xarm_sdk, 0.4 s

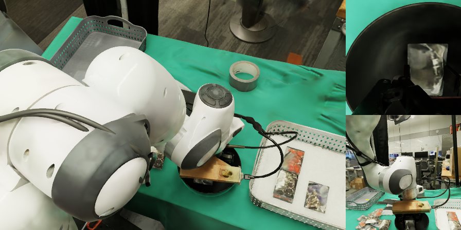R 416 -45 39, 1 -2 -100, -47 88 -2, 46. Camera 10 -227 961, 45 32 -83, 58 -82 0
arm.set_servo_cartesian([415.6, -45.3, 38.8, -179.0, -0.1, -152.3])
arm.set_gripper_position(491)

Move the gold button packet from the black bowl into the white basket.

arm.set_servo_cartesian([453.3, -92.6, 150.8, -178.3, -0.2, -155.2])
arm.set_gripper_position(339)
